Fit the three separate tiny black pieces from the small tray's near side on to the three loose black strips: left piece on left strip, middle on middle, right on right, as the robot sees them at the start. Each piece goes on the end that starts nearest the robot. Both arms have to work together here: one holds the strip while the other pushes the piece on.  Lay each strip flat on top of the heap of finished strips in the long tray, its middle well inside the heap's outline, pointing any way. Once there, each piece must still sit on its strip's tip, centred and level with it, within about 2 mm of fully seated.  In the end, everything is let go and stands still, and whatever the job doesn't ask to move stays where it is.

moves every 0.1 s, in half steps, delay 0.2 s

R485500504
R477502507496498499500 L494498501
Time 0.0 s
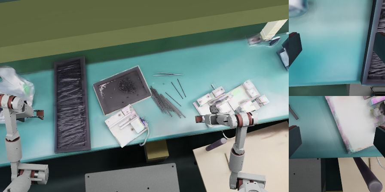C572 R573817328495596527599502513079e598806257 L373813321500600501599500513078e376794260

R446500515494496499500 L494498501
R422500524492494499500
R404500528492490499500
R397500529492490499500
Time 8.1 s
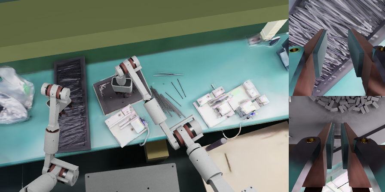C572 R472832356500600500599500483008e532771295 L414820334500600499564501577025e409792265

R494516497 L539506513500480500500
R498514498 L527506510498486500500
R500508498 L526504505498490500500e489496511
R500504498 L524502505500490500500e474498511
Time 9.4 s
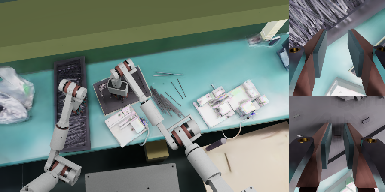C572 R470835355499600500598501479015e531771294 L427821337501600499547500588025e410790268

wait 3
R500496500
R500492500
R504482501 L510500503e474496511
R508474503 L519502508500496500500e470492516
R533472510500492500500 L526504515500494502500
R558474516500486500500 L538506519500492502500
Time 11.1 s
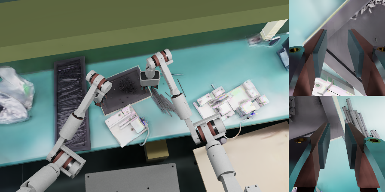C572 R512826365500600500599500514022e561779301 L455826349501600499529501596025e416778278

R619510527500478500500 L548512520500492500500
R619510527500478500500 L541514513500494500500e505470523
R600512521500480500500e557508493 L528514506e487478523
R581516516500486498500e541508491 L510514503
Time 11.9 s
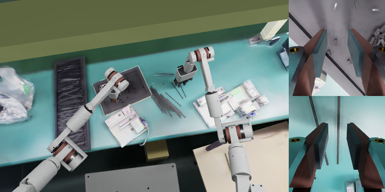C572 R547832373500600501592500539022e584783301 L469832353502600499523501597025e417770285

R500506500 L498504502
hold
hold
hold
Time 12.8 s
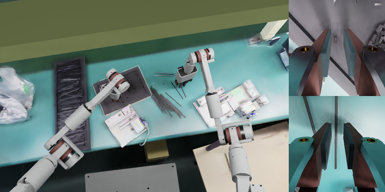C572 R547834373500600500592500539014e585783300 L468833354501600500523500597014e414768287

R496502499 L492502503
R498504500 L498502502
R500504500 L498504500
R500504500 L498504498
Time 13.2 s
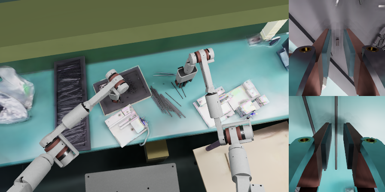C572 R547835373500600500592500538014e585783300 L468834353500600499523501597014e411767289

R500504502 L498504498e489492507
Le489490509
L496500501
hold
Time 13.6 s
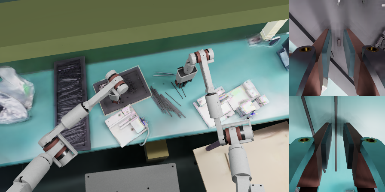C572 R547836373500600500592500538014e585784300 L468834353501600499523501597014e409767289

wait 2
R498502500 L500502500500498500500
R496502499 L500504502
R496502498 L500502502500498500500
R500500500
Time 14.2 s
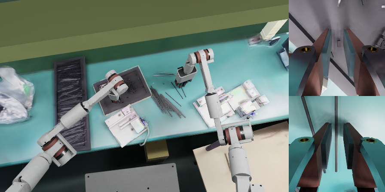C572 R547836373500600500592500538014e584784300 L468834353501600499522501597014e409766290

R500500500
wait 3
R500502500
R500502500
R500504500
R500506500
R500504498
R500500500
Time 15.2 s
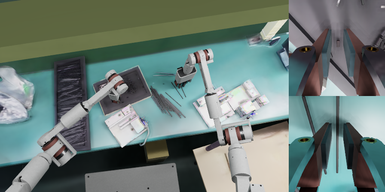C572 R547836373500600500592500538014e584784299 L468834353501600499522501598014e409766290

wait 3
R500500500500500500492 L500500500500500500491
R500498500500500500492 L500500500500500500491
R500500500500500500495
hold
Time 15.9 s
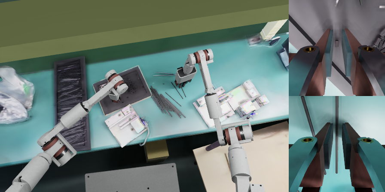C572 R547836373500600501592500538003e584784299 L468835354501600500522500598002e409766290

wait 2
R500496500 L500496500
R500490500 L500490500
R500480498500502500500 L502480498
R499474496500504500500 L504472499
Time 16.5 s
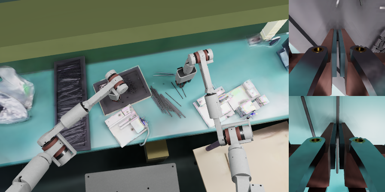C572 R547836373500600500592500538003e584784299 L468834353500600499522501598002e409766290

R492474487502522502500 L521466493502502496500
R487478476503538504500 L536462486503502492500
R479486463505552505500 L539472483503500490500
R473488456507564505500 L539482483503500492500
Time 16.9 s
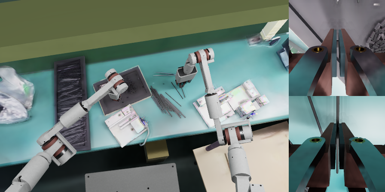C572 R545831370499600501597501523003e583786297 L471827352503600501522499598002e409765290

R472490452507568505500 L537488483503502492500e500504498
R472490450507568505500 L539488483503502492500e498504500
R472492450508568503500 L539496483503500492500
R472490450508568503500 L539504481503500490500
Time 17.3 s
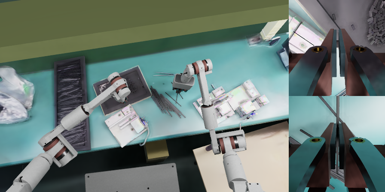C572 R540828361498600508596504471003e577793289 L480824348509600503522495597003e410767289

R470490450508566501500 L539508481503502490500
R472490452508566499500e432522447 L537510481503502490500
R472490452508568499500e428516448 L537512481503502490500
R468490450508568499500 L537514481503502492500
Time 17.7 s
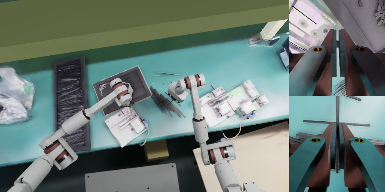C572 R536826351504599515568508427003e566798278 L487825344516599505522492597003e410771286

R470488450508568497500 L533512482503500494500
R470488450507568495500 L530510484501500494500
R470490452505564495500 L526510487501502494500
R469492456504562497500e459492487 L523508491
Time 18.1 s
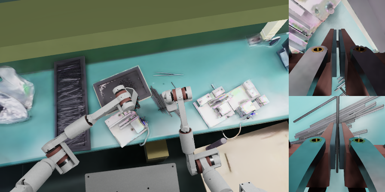C572 R531823341515598515521512403003e552799270 L494828341521598506522489597003e412774284

R471502472502548496500e476492499 L519506492
R477508489501534496500 L517504494500500498500
R482508496500522500500 L513504496
R488506500500510500500 L511502495
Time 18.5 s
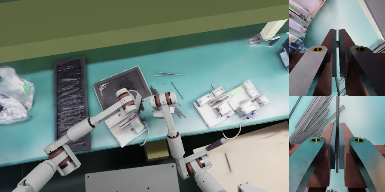C572 R526824334523597510484514402003e545798267 L498829339523597507523488597003e413775282

R494504501e520500519 L508500497
R494502501e529502524 L506500499
R501500504 L504500501
L504498499
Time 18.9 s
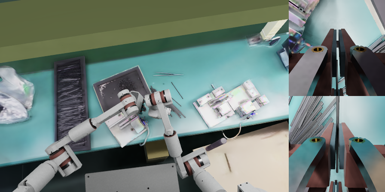C572 R523824334523597509480514403003e544797268 L500829339523597507523488597003e414775282

hold
Re509500507
Re509500507
hold
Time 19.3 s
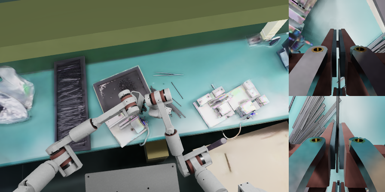C572 R522824334522597509480514403003e546797270 L501829339523597507523488597003e415775282

hold
hold
hold
R498500500 L502500500
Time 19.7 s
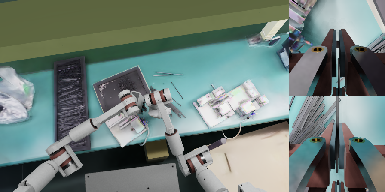C572 R523824335523597509480514403003e547797271 L501829339523597507523488597003e415775282

R498502498 L504500501
L506500499
Re519502512 L506498497
Re522500517 L506498499
R504500502 L506498499
hold
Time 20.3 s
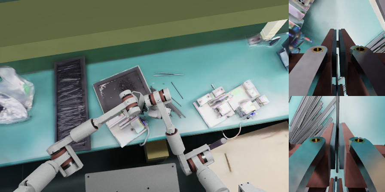C572 R523825334523597510480514403003e548797271 L502829338523597507523488597003e416775282

hold
hold
hold
hold
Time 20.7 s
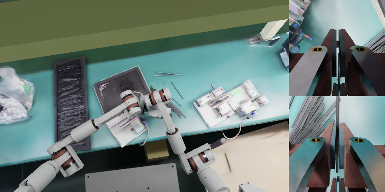C572 R522825334523597509480514403003e549797272 L502829338523597507523488597003e416775282

hold
hold
hold
L502500500
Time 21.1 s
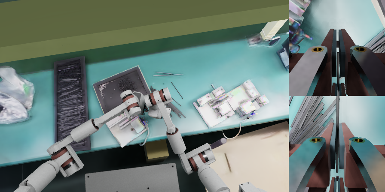C572 R522825334523597509480514403003e549797272 L503828338523597507523488597003e417775282

L504500499
L506500499
L506498499
L506498499
L506500499
L506500499
L504498499
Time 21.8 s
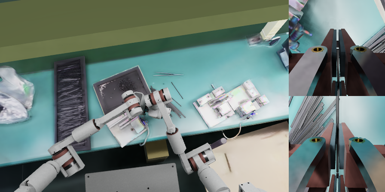C572 R522825334523597509480514403003e549797272 L504828337523597507523488597003e418775282

hold
hold
hold
hold
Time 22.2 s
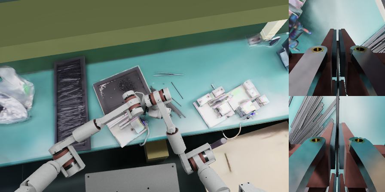C572 R522825334523597509480514403003e549797272 L504828338523597507522488597003e418774282

R500500500500500500523
R500500500500500500523
R500500500500500500516
hold
hold
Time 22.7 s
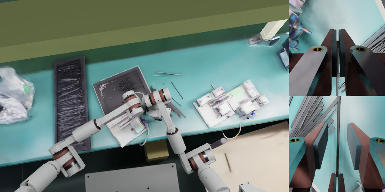C572 R522825334523597509480514403025e549797272 L504828338523597507523488597003e418774282

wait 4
R502492500
R504486499
R506474499 L496496501
R510464499 L490490503
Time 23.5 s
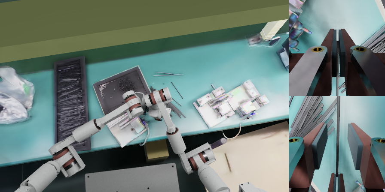C572 R523824334523597509480514403025e549797274 L504828338523597507523488597003e418774282

R512460504499492504500e524490533 L477478505
R513462506499482506500e532490534 L469470508
R516470514497466510500 L450470512499504504500
R512478518492452515500 L433472516499508508500
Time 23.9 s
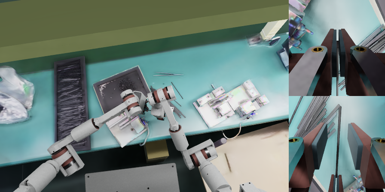C572 R525816334520597510486513402025e553795278 L501824338523597507522488597003e415773283

R513482522488444517500 L411480521496512514500
R513484524486440516500 L396488523493516519500
R501490526486440512500 L388490526495518522500
R488498529487440508500 L388490526497518522500
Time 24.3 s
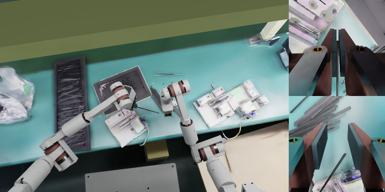C572 R527812338505600506528505404025e560793285 L483820341514599502533493594003e408770288

R459510533491438505500 L386494526498518518500
R439518537496436501500 L386498526498520512500
R425524535498436500500 L384506525499520508500e436508496
R419528536500436500500 L386508526499518504500e433514487
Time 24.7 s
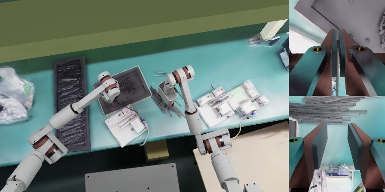C572 R520814344500600500569500427025e563788292 L460819346501600499547500588003e396765291

R417528536500434500500 L388510522500518500500
R417528538500436498500 L386510522500518500500
R417528538500436498500 L384510523500518500500
R417526536500436500500 L384510523500520500500
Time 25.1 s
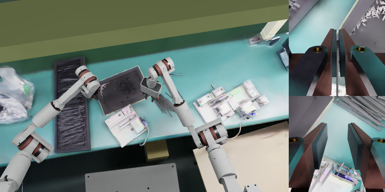C572 R502820352500600500595500469025e557781298 L436821351500600499560501580003e381766290

R419526534500438500500e443456517 L384510523500520500500e436500482
R423526532500440500500e440454512 L384510523500518500500e440498482
R439526518500458500500 L401512520500514500500
R457526509500474500500 L411516517500514502500
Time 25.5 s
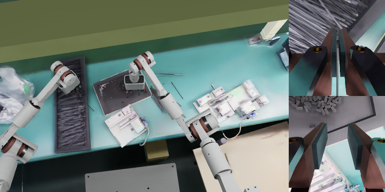C572 R485827360499600500599500516025e548773303 L413822357500600499572500569003e367765287

R474526497500486500500 L442524511500510502500
R489524491 L467528506
R495516491 L488530500
R497510494 L496530498
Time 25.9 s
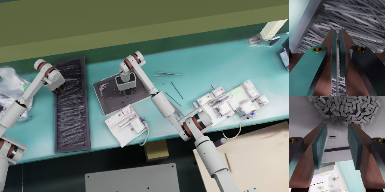C572 R479832360499600500596500528025e542770303 L400827359499600499576501565003e360764285

R498506498 L500524498
L500518498
L500510500
L500506500
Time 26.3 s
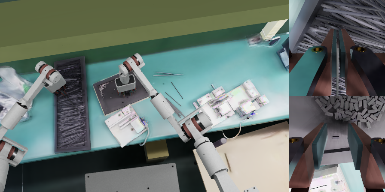C572 R478833359499600500596501528025e542771302 L400832359500600499576501565003e360766284

hold
hold
hold
hold
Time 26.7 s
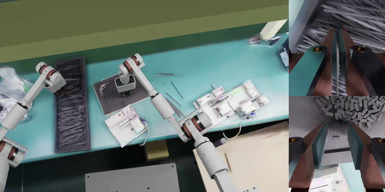C572 R478833359499600500596501528025e542771302 L399832359500600499576501565003e360766283

R500500498500500500492
R498502498500502500492
R498504498500502500494
hold
R500504498
hold
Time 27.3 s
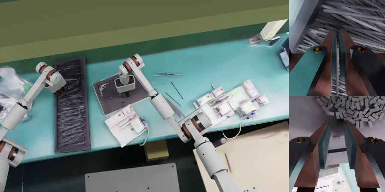C572 R478834359499600500596501527017e542771302 L399833359500600499576501565003e360766283

R498502498500502500500
R498502498
hold
hold
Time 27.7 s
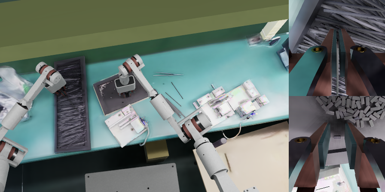C572 R478834359499600500596501527017e542771301 L399833359500600499576501565003e360766283

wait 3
R502502500
R502504500
R502504500500496500500
R502504498
R502504498
R500504498
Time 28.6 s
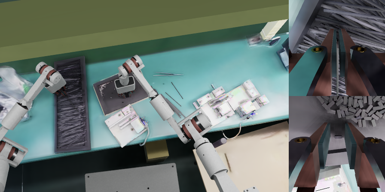C572 R478835358499600500596501528017e542772301 L399833359500600499576501565003e360766283

R500500500
hold
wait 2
R500502500 L500500500500500500508
R500504500 L500500500500502500508
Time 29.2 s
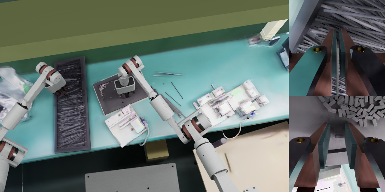C572 R478835358499600500596500528017e542772301 L399833359500600499576501565003e360766283

R500502500500500500491 L500500500500500500506
R500500500500500500491
R500500500500500500493
hold
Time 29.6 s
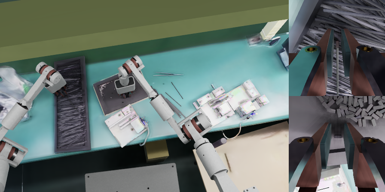C572 R479835358500600500596500528009e542772301 L399833359500600499577501564009e360766283

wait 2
L500494500
L500488500
L502476498
L504466497
R498498502 L518470488500494498500
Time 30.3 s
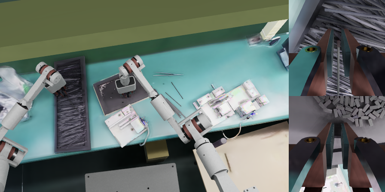C572 R479835358500600500596500528008e542772301 L399831358499600499576502564009e360766283

R498494504 L529478480500488498500
R492490501500512500500 L538484471500486500515
R486488498500526500500 L545486463500484500515
R475488491500542500500 L556488459500480500510
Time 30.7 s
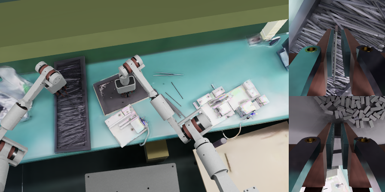C572 R478835359500600500597500524008e541771301 L404825355500600499571501570013e361767283

R468492486500556500500 L560492453500478500500
R470500484500548500500 L562492454500480500500e542540485
R475504487500538500500 L558492455500480500500e544540486
R487508492500522500500 L553494462500482498500
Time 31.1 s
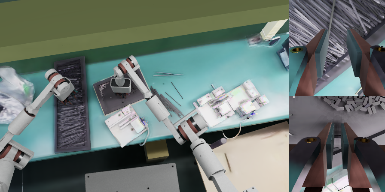C572 R472833357500600501599500489008e537770299 L416823345499600498559502581022e366772281

R493512493500506500500 L543496467500486498500
R498512498 L531496476500490500500
R500506500 L525496481500492500500
L513498492
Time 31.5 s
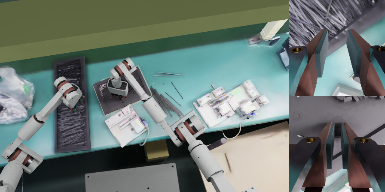C572 R470835356500600501598501479008e535770298 L425821338500600498549502587022e373777280

L504500499
hold
hold
R500500500500500500509
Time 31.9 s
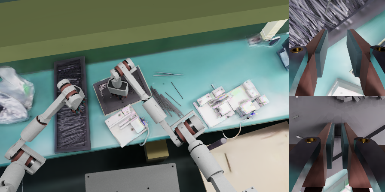C572 R470835356500600501598501479008e535770298 L426821337500600498547501588022e374778279

R500500500500500500509
R500500500500500500507
hold
hold
hold
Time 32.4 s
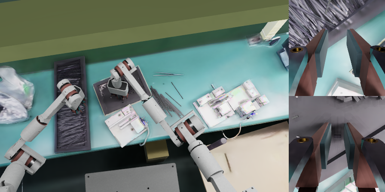C572 R470835356500600501598500479015e535770298 L426821337500600498547501588022e375778279

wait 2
R500496500
R500492500
R502484500 L510502503500498500500
R504476501 L519504507500496500500
R525474507500492500500 L532506514500494500500
R549474512500484500500 L542506519500492500500
R578478518500476500500 L554508523500490500500
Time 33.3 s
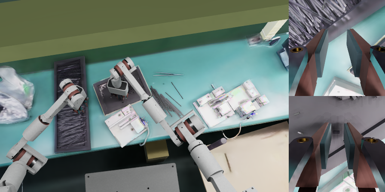C572 R471830355500600500598500482015e537771299 L430822339500600498545502589022e378778280

R598480521500470500500 L561508526500488500500
R612488524500470500500 L569510529500488500500
R614494525500468500500 L573510532500488500500
R614502525500468500508 L573510530500488500500
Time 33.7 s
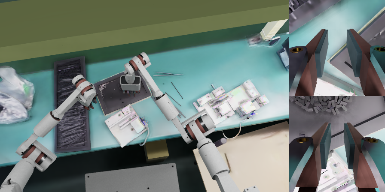C572 R490826359499600500600501504015e550775302 L442824344500600498537502593022e389775284

R614508525500468500508 L571510529500488500500
R614510525500468500506e577522496 L565510527500488500500
R614510523500468500500e573518493 L559510524500488500500
R610512520500470500500 L550514519500492500500
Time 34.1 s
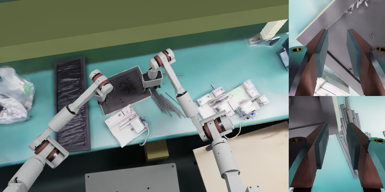C572 R514827364499600500595501530022e568779304 L457827350500600498528502596022e401770288

R610512522500470498500 L541514513500494500500e520474515
R589516517500476498500 L526516505e504480513
R569520513500482500500 L512514504
R537524507500490500500 L508514499
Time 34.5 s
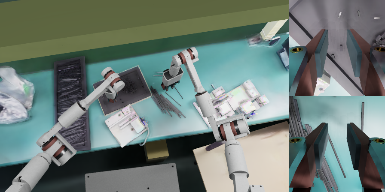C572 R536830368500600500587500550022e581781303 L466830354501600499523501597022e408766290

R516526502 L508512499
R504518501e493512489 L506510499
R502512500e489510491 L504508499
R496506498 L502504498
